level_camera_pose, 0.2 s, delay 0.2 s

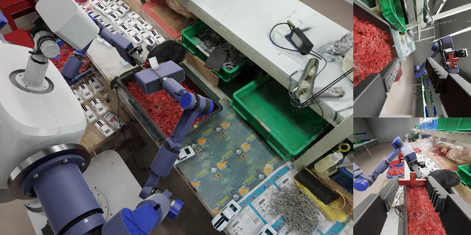R -106 676 626, -50 33 80, 86 8 51, 37. L -138 769 724, 75 9 -66, -10 -96 -24, 37. Camera 1023, 1 86 51, 100 -1 0
R474669406450533580586508551037 L466692431575509434490404476037

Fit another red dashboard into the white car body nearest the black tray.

R473669406450533580586508551031 L467679418557479421487402517036
